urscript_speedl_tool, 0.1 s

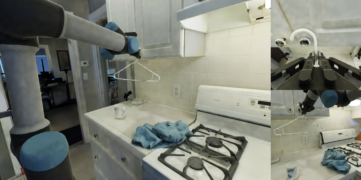R 21 -31 967, 51 53 68, 74 14 -66, 8. Camera 443, -1 21 98, 100 6 0

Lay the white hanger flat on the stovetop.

speedl(in_tool([-0.006, -0.001, -0.010, 0.00, 0.00, 0.00]), a=5)
rq_move(255)
